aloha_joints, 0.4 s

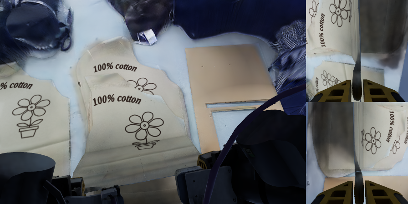R joints 38 64 87 -78 -5 -59, 184 -68 311, 39 41 -82, 89 5 45, 9. L joints -22 58 86 -88 0 69, 174 160 302, 45 -18 -88, -89 -3 -45, 9. Camera 108 37 702, 51 -7 -86, -13 -99 0
[-0.378, 1.020, 1.493, -1.542, 0.002, 1.198, 0.10, 0.664, 1.124, 1.512, -1.357, -0.088, -1.036, 0.10]

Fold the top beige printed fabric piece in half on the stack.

[-0.374, 1.022, 1.496, -1.539, -0.008, 1.195, 0.08, 0.667, 1.124, 1.513, -1.357, -0.087, -1.035, 0.07]
